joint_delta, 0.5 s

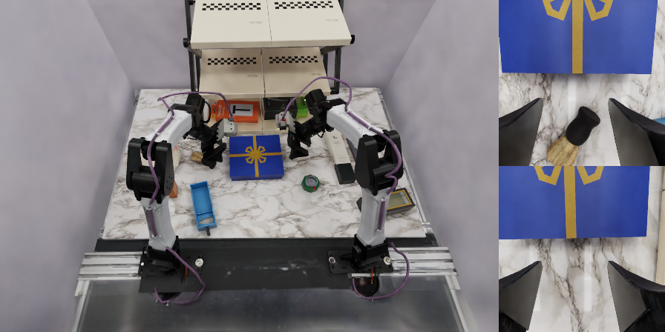R joints 16 120 97 -54 -39 -71, 400 -106 77, -1 66 -75, 100 3 1, 70. L joints -10 114 89 -54 40 72, 387 153 80, 3 -65 -76, -100 -5 1, 71. Camera -179 54 929, 51 -1 -86, -1 -100 0

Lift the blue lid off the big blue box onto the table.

R502505509488483495499 L500500502503511498499
